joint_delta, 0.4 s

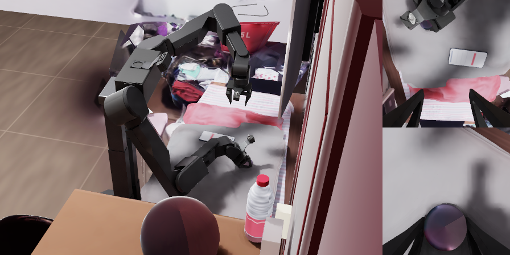R joints -33 7 70 -84 -32 -31 51, 552 88 31, 53 36 -77, 57 -82 1, 54. L joints 106 -45 -114 108 88 -30 -72, 486 187 277, 0 0 -100, -100 0 0, 61. Torso joints 60. Base. Camera 668 -1576 1478, -17 78 -61, 98 22 0

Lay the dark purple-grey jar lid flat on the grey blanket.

R504491501508503496499459 L503501497498500498501499 B500500500
